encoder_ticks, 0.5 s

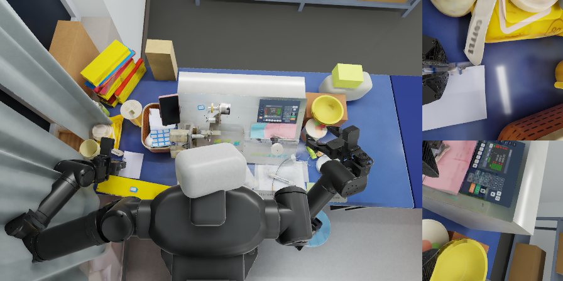R joints 3 -7 -47 -130 32 48 93, 374 -445 213, 75 31 -58, 37 -93 -1, 92. L joints 62 70 33 -123 82 43 19, 277 413 28, 37 -6 -93, -17 -99 0, 8. Camera -33 -6 1297, 32 0 -95, 0 -100 0
2087,1963,1512,572,2408,2599,3109,92,2755,2845,2423,644,2977,2532,2266,8

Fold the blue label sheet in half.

2087,1963,1512,572,2408,2599,3109,92,2748,2859,2389,661,2969,2504,2262,0
